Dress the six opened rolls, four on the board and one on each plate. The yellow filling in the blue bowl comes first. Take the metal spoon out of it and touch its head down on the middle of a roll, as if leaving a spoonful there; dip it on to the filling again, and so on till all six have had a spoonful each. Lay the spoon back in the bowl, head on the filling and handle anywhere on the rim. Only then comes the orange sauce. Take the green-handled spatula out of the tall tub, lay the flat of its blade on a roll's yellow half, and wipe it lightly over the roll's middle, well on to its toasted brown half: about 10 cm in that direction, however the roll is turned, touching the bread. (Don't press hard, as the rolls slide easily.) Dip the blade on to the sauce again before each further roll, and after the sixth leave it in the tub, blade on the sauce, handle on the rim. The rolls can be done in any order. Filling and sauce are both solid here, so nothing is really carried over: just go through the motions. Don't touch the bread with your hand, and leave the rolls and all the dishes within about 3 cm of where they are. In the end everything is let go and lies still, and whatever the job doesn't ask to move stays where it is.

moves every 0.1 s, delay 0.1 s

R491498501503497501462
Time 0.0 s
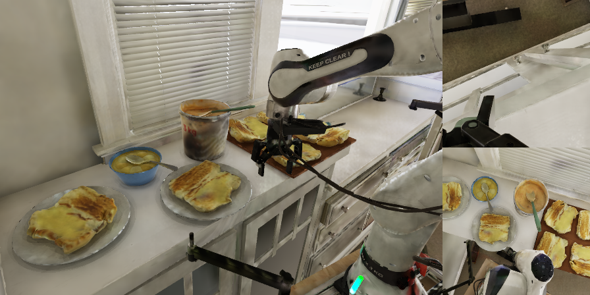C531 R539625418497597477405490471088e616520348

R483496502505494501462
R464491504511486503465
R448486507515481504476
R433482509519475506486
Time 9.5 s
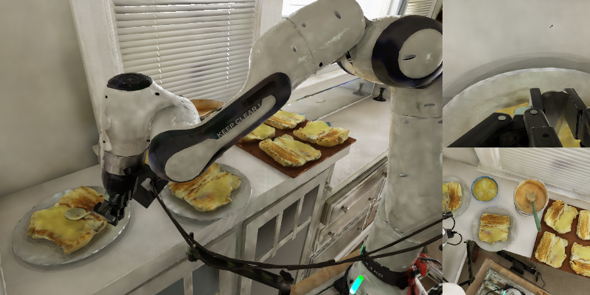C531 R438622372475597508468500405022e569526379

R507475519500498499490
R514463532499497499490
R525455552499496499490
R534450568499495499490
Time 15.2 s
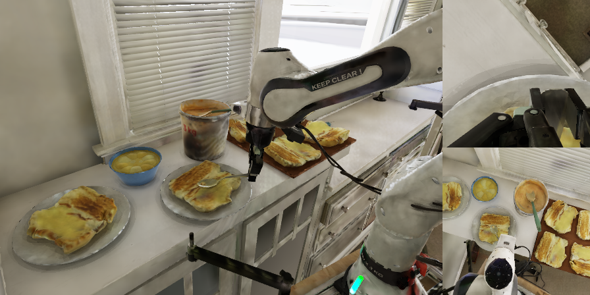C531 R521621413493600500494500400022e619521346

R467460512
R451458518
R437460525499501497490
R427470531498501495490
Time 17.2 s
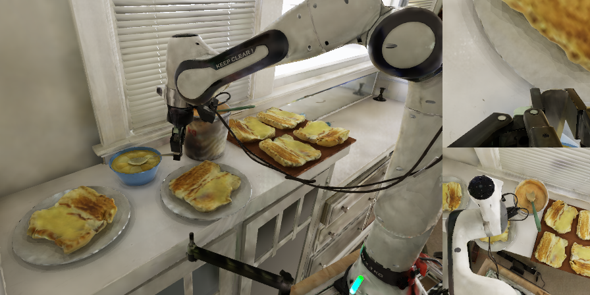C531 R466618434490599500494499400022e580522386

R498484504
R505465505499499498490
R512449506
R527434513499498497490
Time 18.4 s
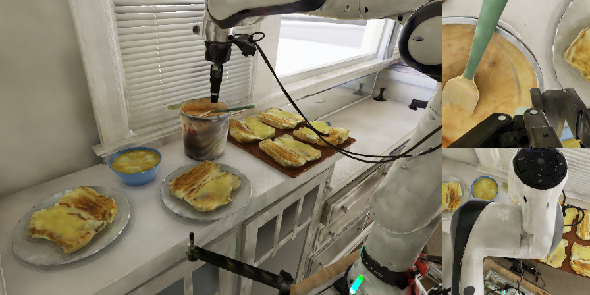C531 R497579458495600503498503400022e592518379

R583489544496495501490
R582496544496495501490
R582500544496495501490
R580505545496495501490
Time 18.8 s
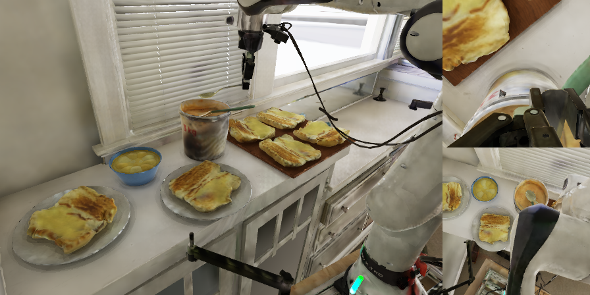C531 R522575476496600503500503400022e597517379

R579509546497495501490
R576514549497495501490
R574518552497495501490
R571522557498495501490
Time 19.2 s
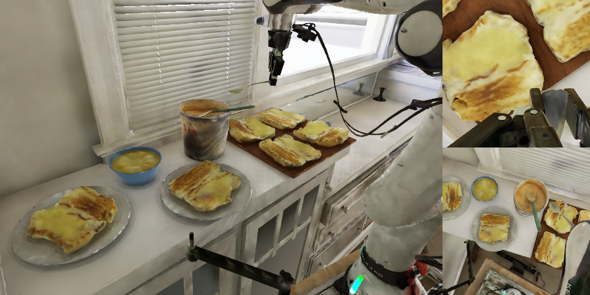C531 R547578491497600501502501400022e599518382

R569524562499496502490
R566527565500496502490
R565530566500496502490
R561535567500496502490
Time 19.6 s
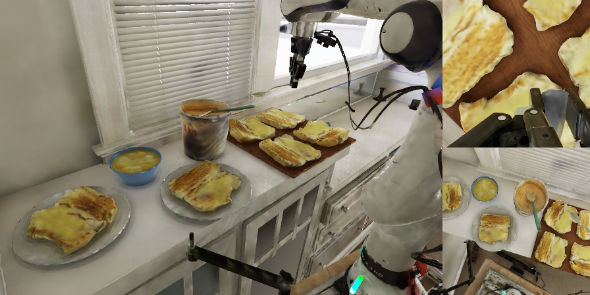C531 R570585508498600500503500400022e600520392

R558538568499496502490
R553545567499497503490
R550551567500497504490
R542557561500497504490
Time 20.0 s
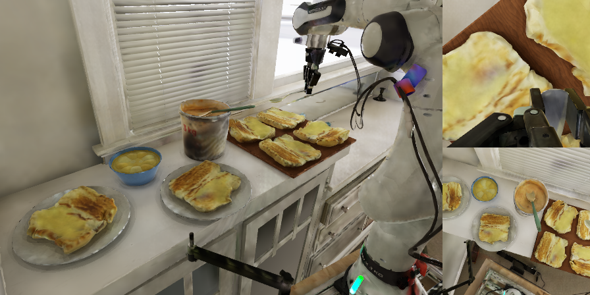C531 R590598526499600499504499400022e600526407

R535561554500497504490
R522556541500497504490
R512550530501498504490
R503535519501498504490
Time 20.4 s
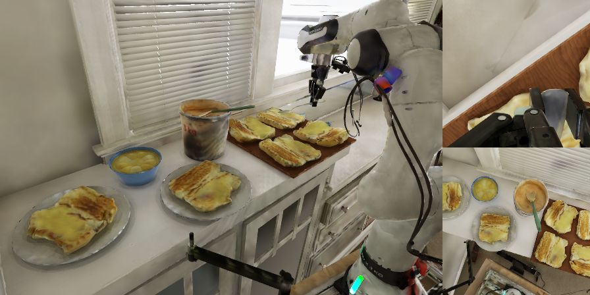C531 R602617540499600498505498400022e601535421

R499522511502498504490
R497509507502498504490
R497503505501499504490
R497501503501499504490
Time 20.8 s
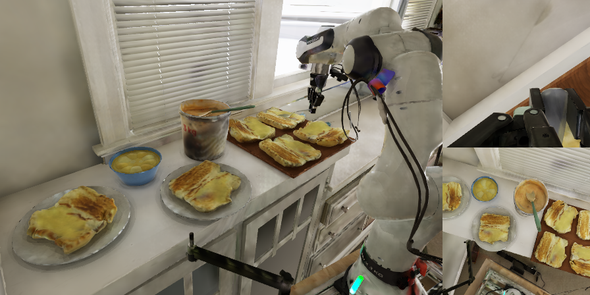C531 R603625543500600498506498400022e601538425

R497501503501499504490
R497501503501499504490
R497501503501499504490
R498501502501499504490
hold
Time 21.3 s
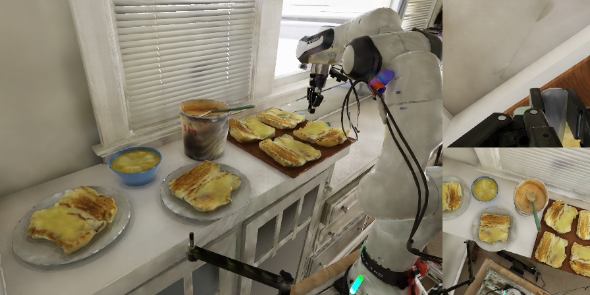C531 R602625543497600499506499400022e601539425

hold
R501499499
R501499499
hold
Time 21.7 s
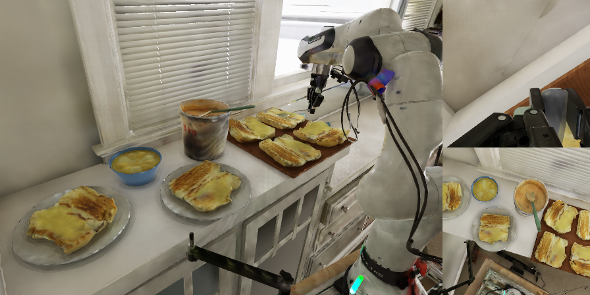C531 R602625544495600499506500400022e602539425

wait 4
R500490498
R499481497
R496462493
R494446488499501499490
R486430475498502498490
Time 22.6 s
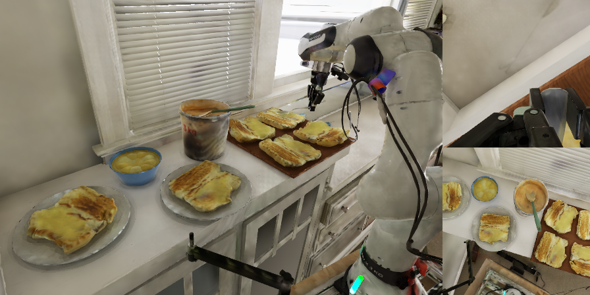C531 R602621544495600501507501400022e602537424

R478420464498503498490
R467420452498504497490
R461424443498505496490
R455435435498505495490
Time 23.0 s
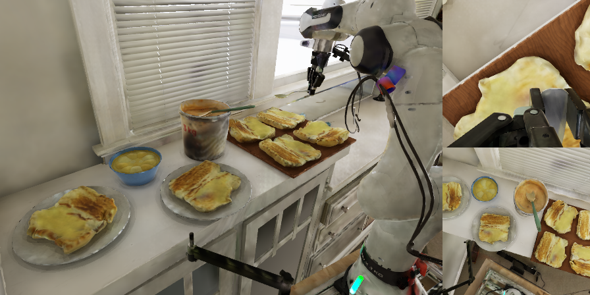C531 R594599537493600502506502400022e601531416

R451446429497505494490
R448458424497505494490
R446465423497506494490
R445471422498506495490
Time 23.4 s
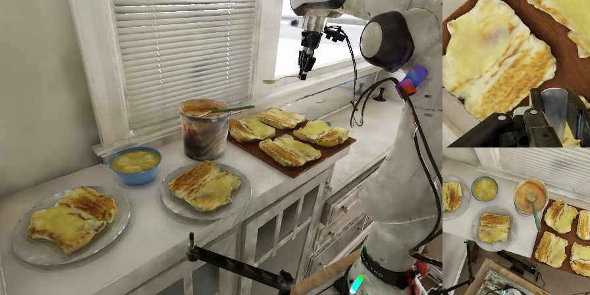C531 R577580521495600501503501400022e599524403

R444476422498505495490
R443481423499505494490
R443485424499505494490
R442490426500505494490
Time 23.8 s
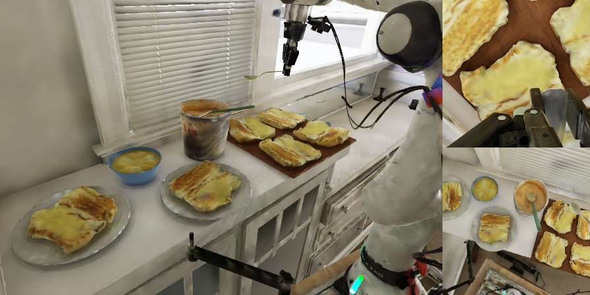C531 R555571501495600500501500400022e598519390

R441494428500505494490
R441499430500505494490
R441502432500505494490
R440507435500505494490
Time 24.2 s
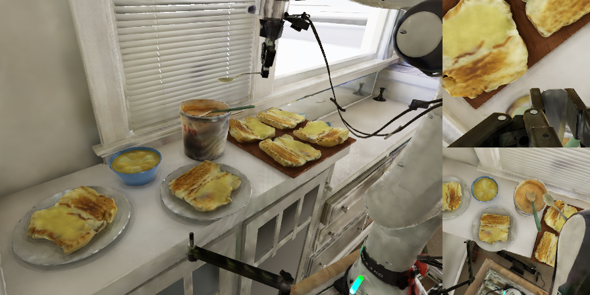C531 R533568481496600499499499400022e597518381

R439510437501504494490
R438515440501504495490
R436519444501504495490
R434526450502504496490
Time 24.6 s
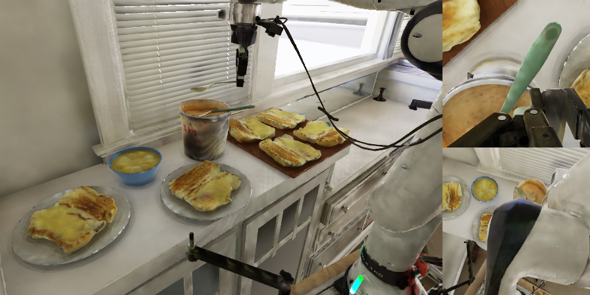C531 R511571462498600498498498400022e595518378

R431532455502504496490
R431542460503504496490
R432548463503504496490
R435557469503504497490
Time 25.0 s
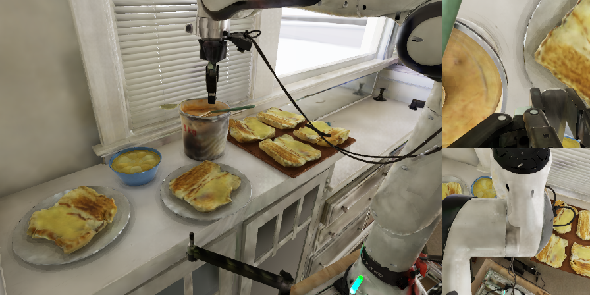C531 R490579445499600497497497400022e589519380

R439564473503503497490
R450571481503503498490
R459575487503503498490
R474569494503503498490
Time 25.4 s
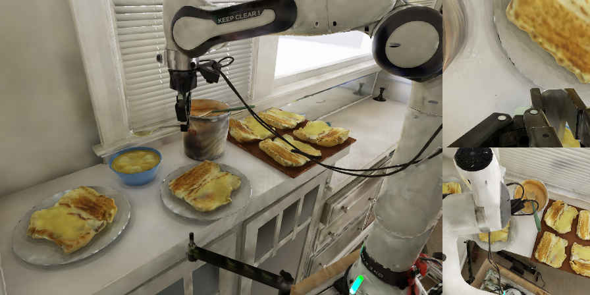C531 R471598436500600497496497400022e580522386

R485561498503502498490
R493543501503502498490
R498529502504502498490
R500514501504501498490
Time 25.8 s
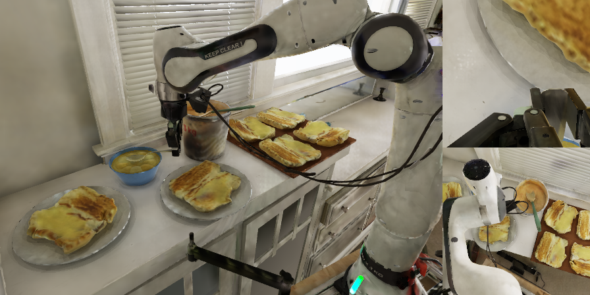C531 R466616434500600496495496400022e575525390

R501506501504501499490
R501502501504501499490
R501501501504501499490
R502501501504501498490
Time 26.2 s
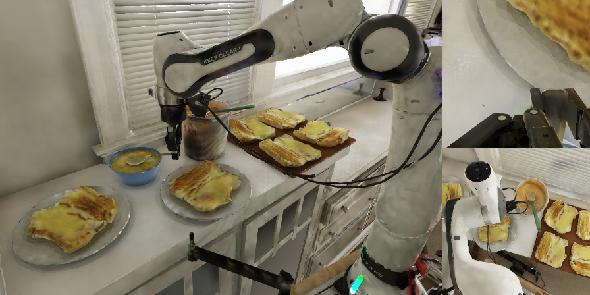C531 R465618434500600496495496400022e574526391

R502502500504501498490
R502493499503501499490
R501483499
R501463499
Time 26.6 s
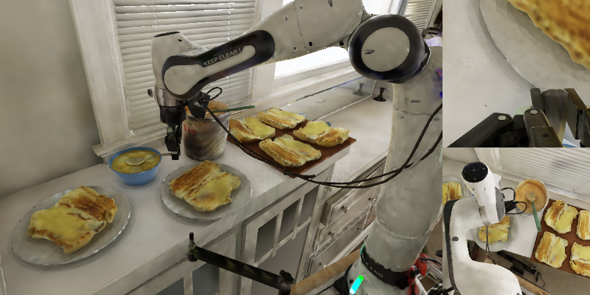C531 R465618434501600498494498400022e574526391

R501445500
R506424502501501498490
R510410504
R525408515499500497490
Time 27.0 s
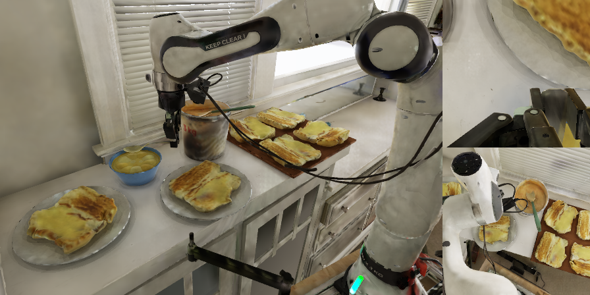C531 R465604435500600501494501400022e576524389

R538411526498500496490
R555426541497499496490
R567440551497499496490
R575456556496498496490
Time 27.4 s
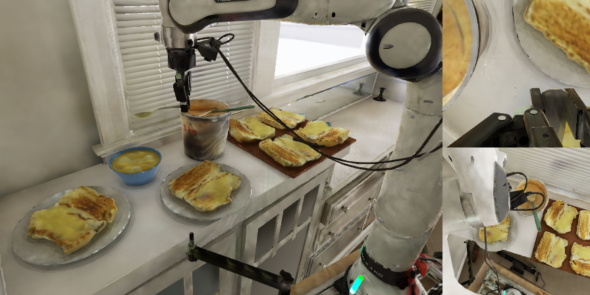C531 R476579443503600503492503400022e580522387

R579467555496498497490
R581477554495498497490
R582484552495498498490
R583492550495497498490
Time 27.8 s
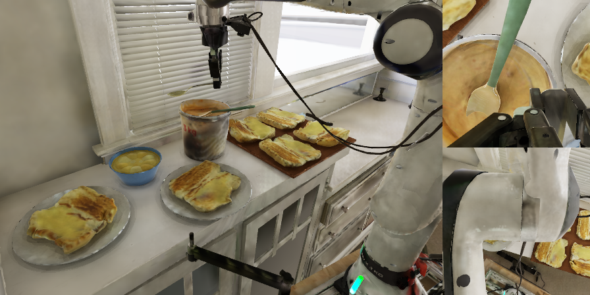C531 R499570463508600503491504400022e586521387

R583498549495497499490
R584506548495497498490
R583511548496498498490
R581519548496498498490
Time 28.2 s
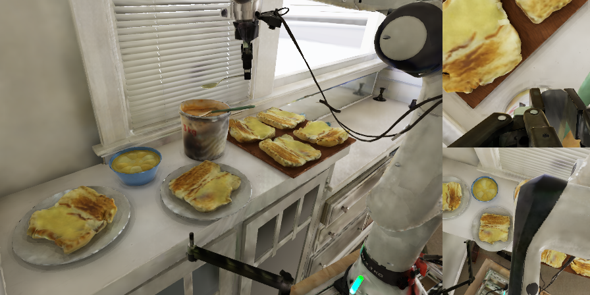C531 R524569481510599501491502400022e591520388

R579526550497497499490
R574538550499497498490
R570549550499497498490
R557567542499497498490
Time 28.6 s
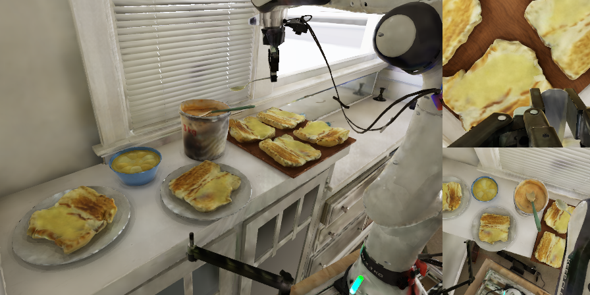C531 R549577496512599499491501400022e594520391

R546580534499497498490
R528587521499497498490
R515587510499497498490
R506574502499497499490
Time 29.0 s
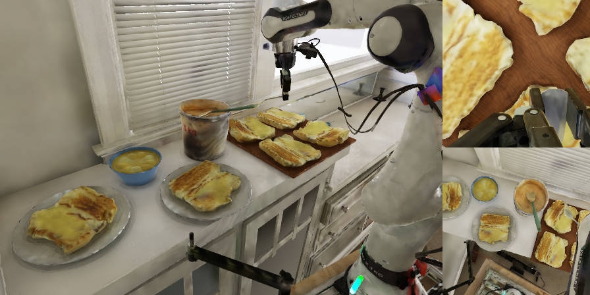C531 R562600507514599499491500400022e595521396

R502561498
R502541498
R502527499
R503513500
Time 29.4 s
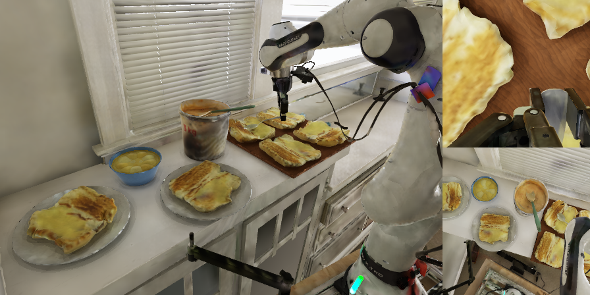C531 R562619507515599498493499400022e594523399

R502507500
R502505500
R502504500
R502504500
R502504500
R502504500
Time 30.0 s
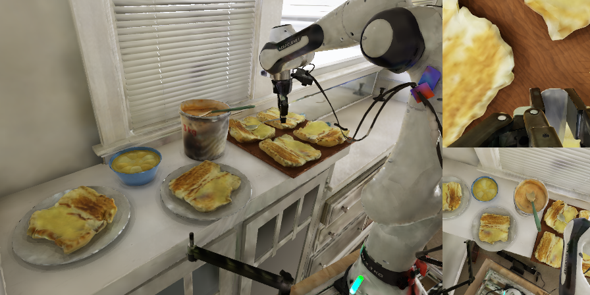C531 R562620507515599499493500400022e594523399

R501503500
R501502500
hold
hold
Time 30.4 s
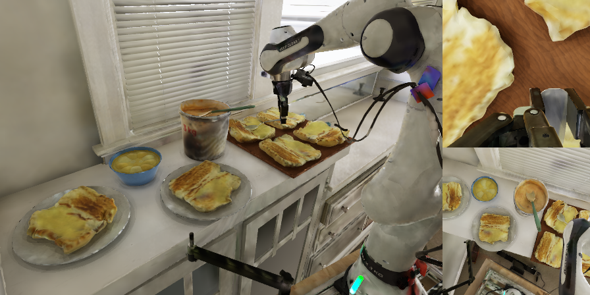C531 R563621507515599499493500400022e595523399

hold
R501491500
R501482500
R502462500
R502443500
R499419496500501500490
R495404492
R481401480499502501490
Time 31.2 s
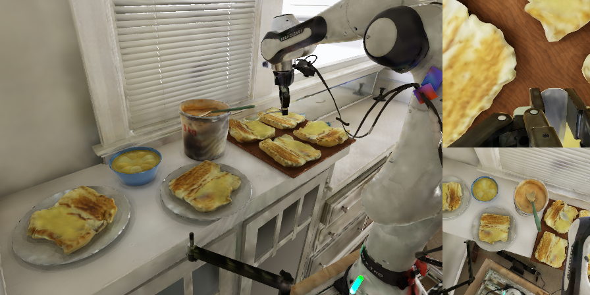C531 R563609507515599499492501400022e595522397

R466405469499502501490
R449420456498504501490
R437433448498505502490
R430448442498505502490
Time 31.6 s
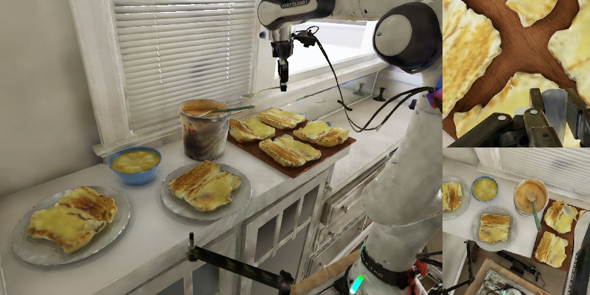C531 R555584500516599501490502401022e595520391

R427458439497505503490
R426466436497506503490
R426471434497506503490
R426477434497506503490
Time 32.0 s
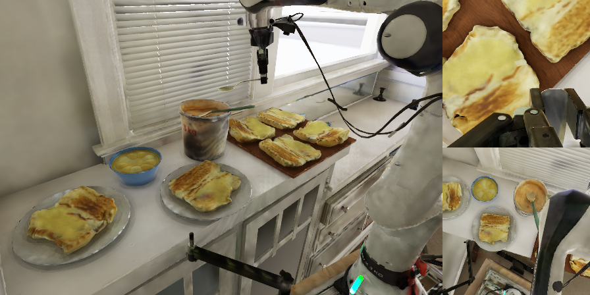C531 R533573483515599501486503401022e593519387

R426481433497506503490
R427487433497506502490
R426491434496505502490
R425498435496505502490
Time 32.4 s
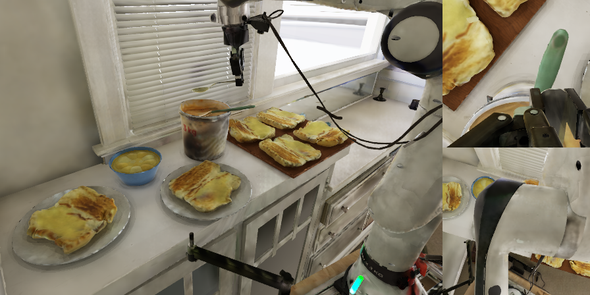C531 R511570465514599501481504402022e589520385

R424502436495505502490
R425510438495506502490
R425515439495506502490
R428526442496506502490
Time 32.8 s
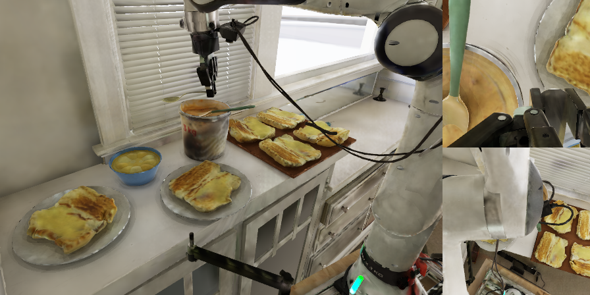C531 R490574446513599500477503403022e583521386

R429535446497506502490
R440550455497506502490
R450562464498505502490
R468571479499504501490
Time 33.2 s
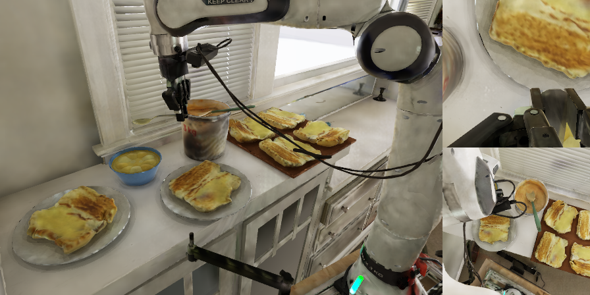C531 R470587430511599497471500404022e574525388

R484576488500503500490
R495566495
R501555498
R503536499
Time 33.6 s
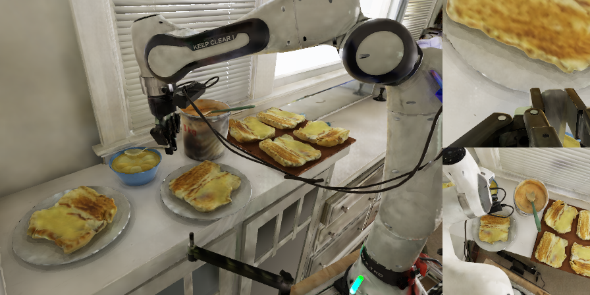C531 R464611426511599496469499405022e570528391

R503521500
R502507501
R502501501
R503498501
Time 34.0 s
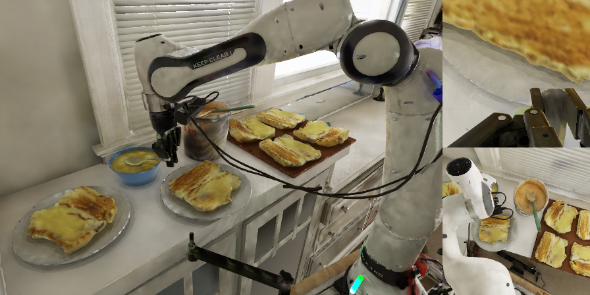C531 R464619426511599496469500405022e569528391

R503498501
R503498501
R503498501
R506489500
R509481499
R525471497
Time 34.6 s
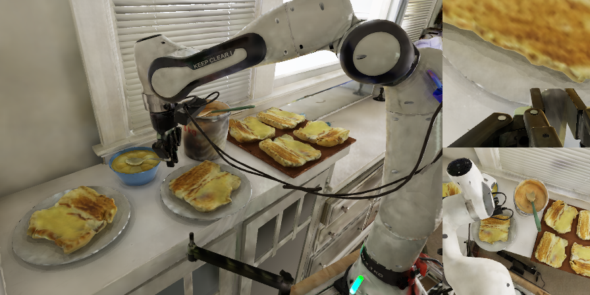C531 R464619426510599496469500405022e570528391

R541462495
R565461495499501500490
R583462494
R599468497
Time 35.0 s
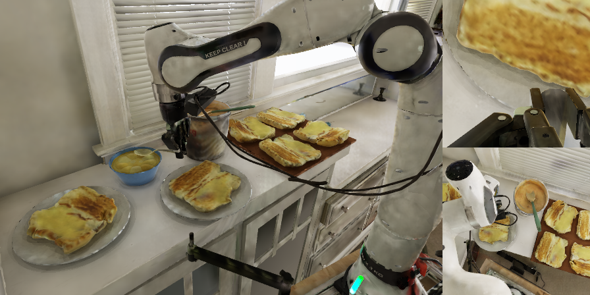C531 R473611428510599498467502406022e578523385

R608474499
R611481502497499500490
R611486503497500500490
R608491506
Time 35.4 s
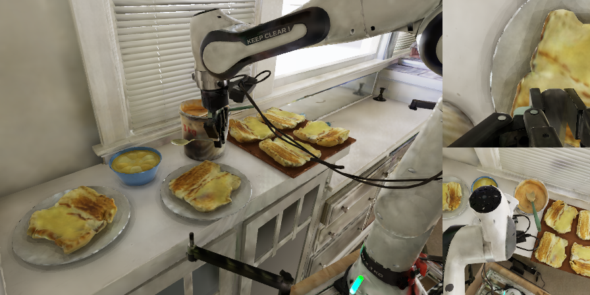C531 R503604432512599498465503406022e596517371

R604493507497500502490
R601495510497500502490
R598496513497500502490
R597498518
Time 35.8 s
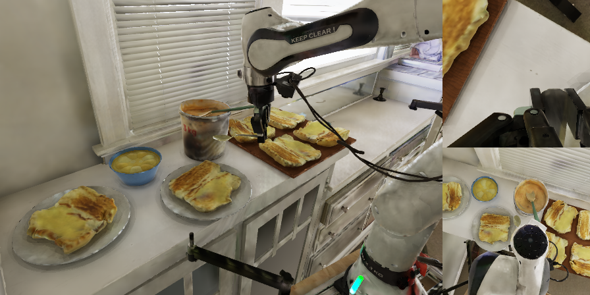C531 R535604437512599497462501407022e611518357

R596499522499499501490
R595500526499500501490
R593501529499500500490
R591503534499501500490
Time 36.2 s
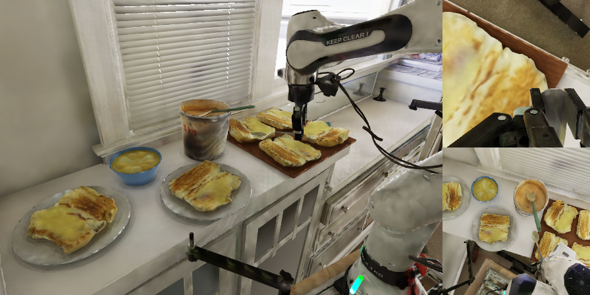C531 R565605445511599495459500409022e619521348

R588504538500501500490
R585507543500502500490
R584509548500502500490
R582512554500503499490
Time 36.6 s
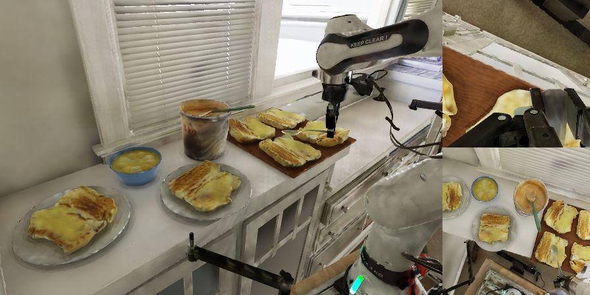C531 R593608455511599494455500411022e621521346

R581515559499504499490
R574517563498505498490
R568519565497505497490
R554521561497505496490
